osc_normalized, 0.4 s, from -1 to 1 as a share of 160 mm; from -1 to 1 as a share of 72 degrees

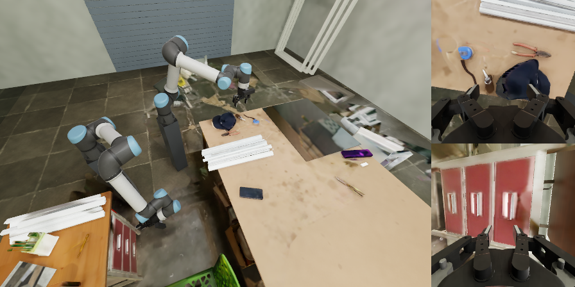R 599 -278 92, -24 -91 -34, -9 -33 94, 38. L 441 753 535, 0 0 -100, -17 -99 0, 85. Camera 1158 -75 1336, -50 41 -76, 63 78 0

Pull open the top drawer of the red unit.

[-0.039, -0.148, -0.026, -0.034, 0.009, 0.005, 0.10, 0.037, 0.059, -0.049, 0.000, 0.001, 0.096, -1.00]
